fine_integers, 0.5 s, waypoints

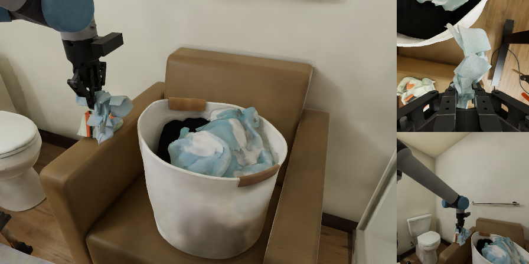R 466 -15 145, 0 0 -100, -99 -11 0, 16. Camera -34 -466 467, 78 28 -56, 33 -94 0
46649,-1512,14519,23413,-20908,-55,1610

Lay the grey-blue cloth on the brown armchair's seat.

39668,1682,12566,23185,-21294,-13,2
